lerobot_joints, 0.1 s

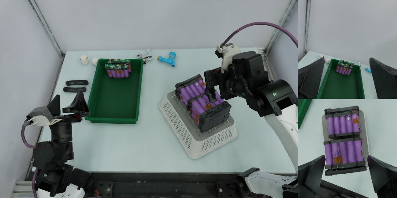R joints 25 68 88 -59 3 3, 270 -186 330, 72 28 -63, 36 -93 0, 77. L joints -17 14 29 8 -22 -9, 216 302 374, 92 11 37, 0 -96 29, 82. Camera -177 4 963, 54 6 -84, 2 -100 -6
{"right_j1.pos": 24.5, "right_j2.pos": 68.1, "right_j3.pos": 87.7, "right_j4.pos": -59.1, "right_j5.pos": 2.7, "right_j6.pos": 3.0, "right_grip.pos": 89, "left_j1.pos": -17.3, "left_j2.pos": 13.8, "left_j3.pos": 29.3, "left_j4.pos": 7.6, "left_j5.pos": -22.2, "left_j6.pos": -8.7, "left_grip.pos": 94}

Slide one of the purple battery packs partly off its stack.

{"right_j1.pos": 12.6, "right_j2.pos": 74.0, "right_j3.pos": 90.6, "right_j4.pos": -66.4, "right_j5.pos": -11.4, "right_j6.pos": -12.7, "right_grip.pos": 39, "left_j1.pos": -39.0, "left_j2.pos": 13.2, "left_j3.pos": 18.8, "left_j4.pos": 31.1, "left_j5.pos": -34.0, "left_j6.pos": 19.1, "left_grip.pos": 78}
